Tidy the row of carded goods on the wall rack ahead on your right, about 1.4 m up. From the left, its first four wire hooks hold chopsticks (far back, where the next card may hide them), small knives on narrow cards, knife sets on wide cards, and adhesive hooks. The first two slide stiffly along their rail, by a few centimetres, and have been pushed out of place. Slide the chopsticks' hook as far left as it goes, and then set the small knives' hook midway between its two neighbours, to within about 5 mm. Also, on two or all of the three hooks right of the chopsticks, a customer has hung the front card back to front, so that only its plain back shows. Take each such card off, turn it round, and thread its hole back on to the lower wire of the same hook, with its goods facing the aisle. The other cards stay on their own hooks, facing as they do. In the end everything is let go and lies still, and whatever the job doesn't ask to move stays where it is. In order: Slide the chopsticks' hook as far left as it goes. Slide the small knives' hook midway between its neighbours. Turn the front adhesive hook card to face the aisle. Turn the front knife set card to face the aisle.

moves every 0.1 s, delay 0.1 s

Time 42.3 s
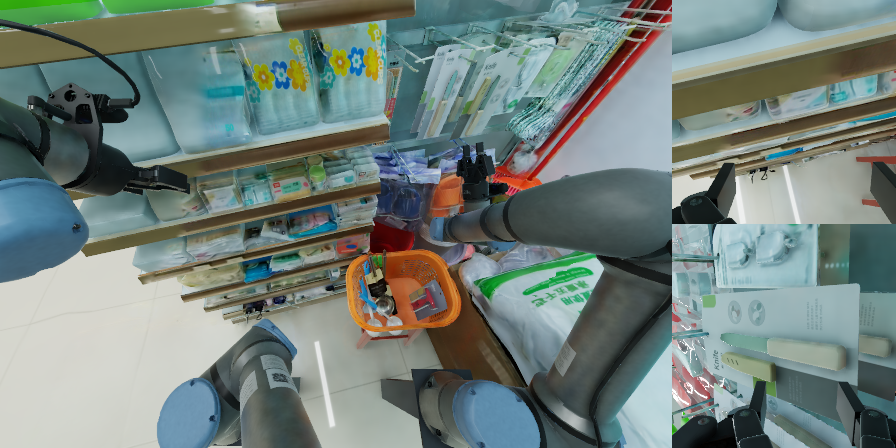C556 R609616400482433572483574565050 L415586326499588548600501501088

R499502506496500498500
R500499502
hold
hold
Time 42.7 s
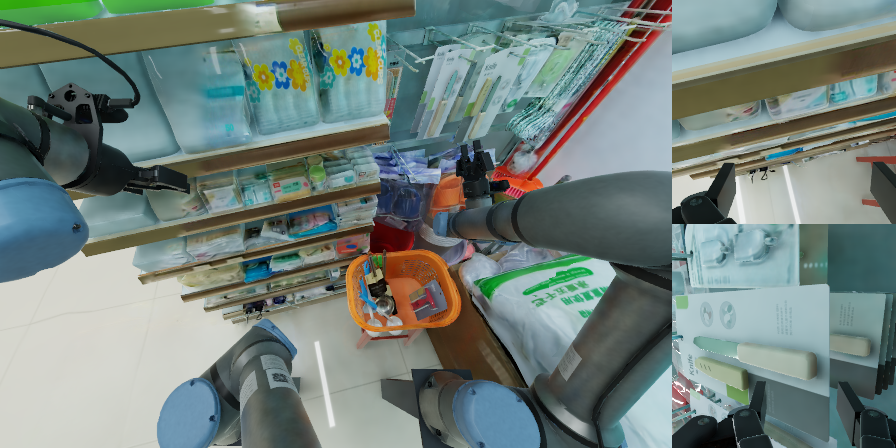C556 R609616401481436575485577562050 L415586326499588548600501501088

R501499495
R502500491
R505498479500500500505
R507496471500500500505
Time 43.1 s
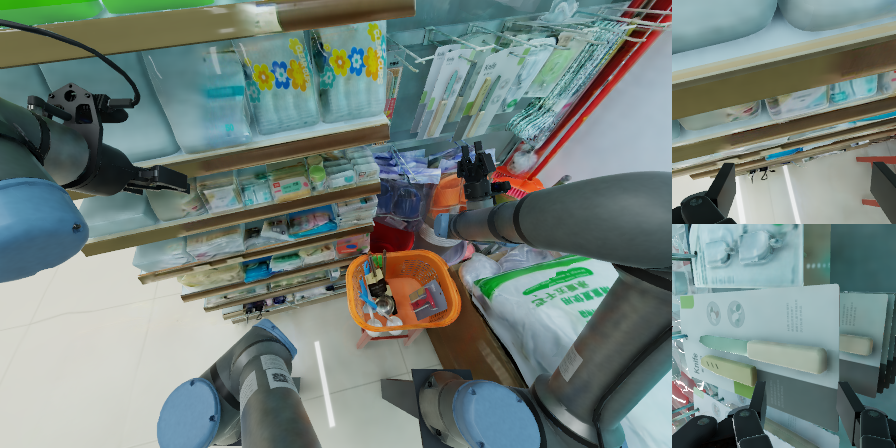C556 R610617398481436575485577562050 L415586326499588548600501501088

R509489465500500500520
R508485466500500500515
R508482468500500501528
R507483470500500501516
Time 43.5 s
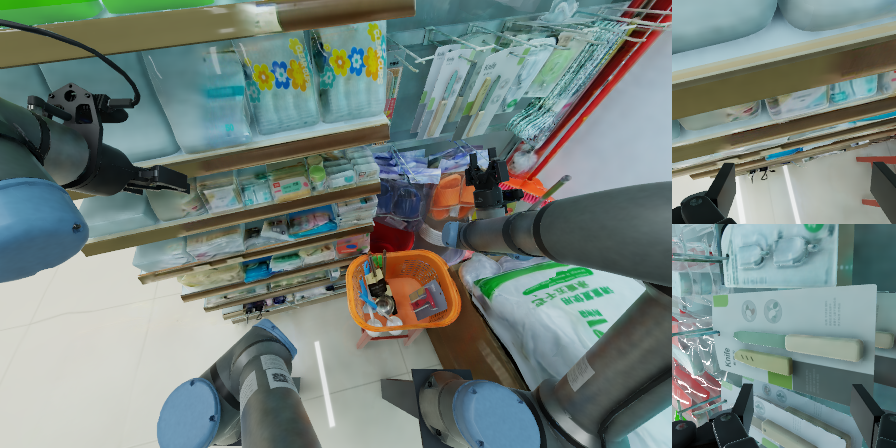C556 R613612385481436575485577562070 L415586326499588548600501501088

R506487479500500500518
R504491485500500500506
R502497494500500500505
R500499497
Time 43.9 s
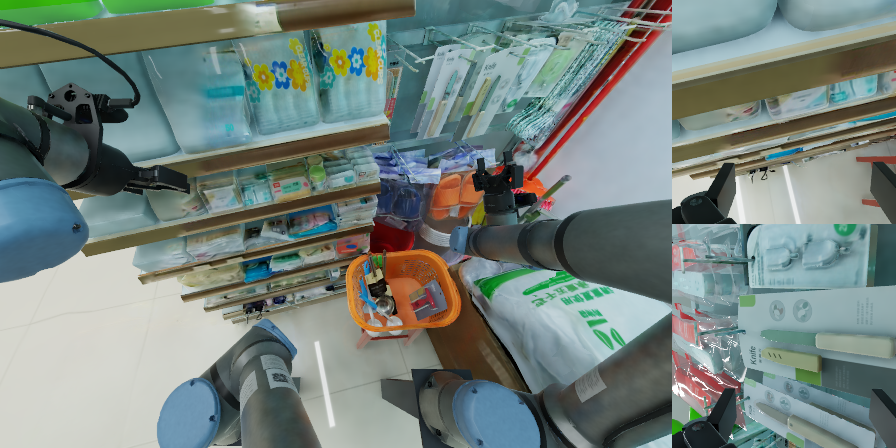C556 R614608379482436574484577562088 L415586326499588548600501501088

hold
hold
hold
hold
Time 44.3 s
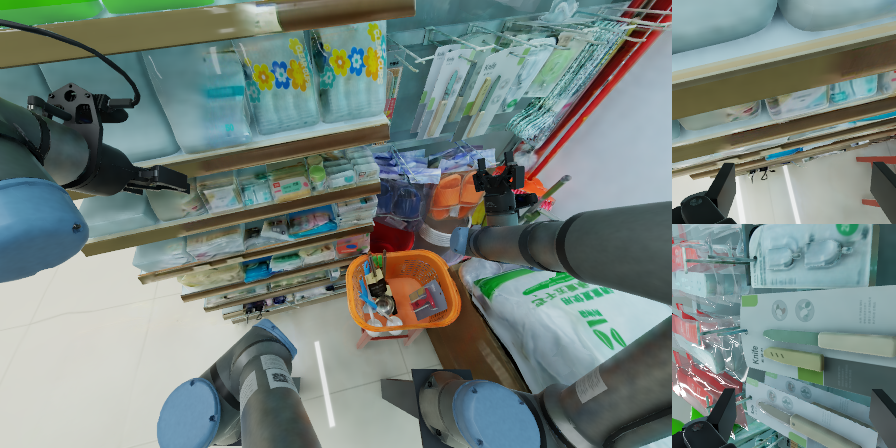C556 R614608379482436574484577562088 L415586326499588548600501501088

hold
hold
hold
hold
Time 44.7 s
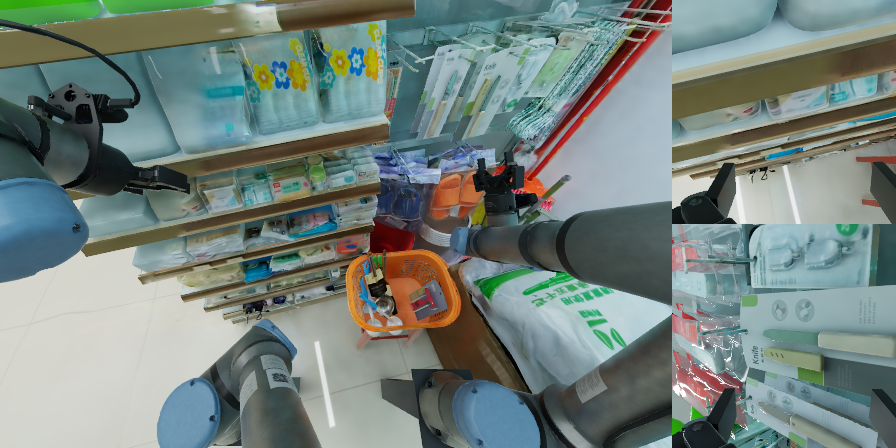C556 R614608379482436574484577562088 L415586326499588548600501501088

hold
hold
hold
hold
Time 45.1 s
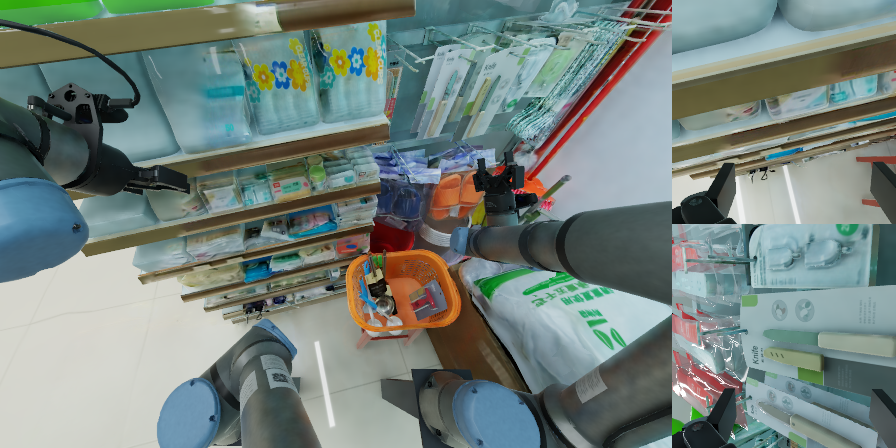C556 R614608379482436574484577562088 L415586326499588548600501501088

done
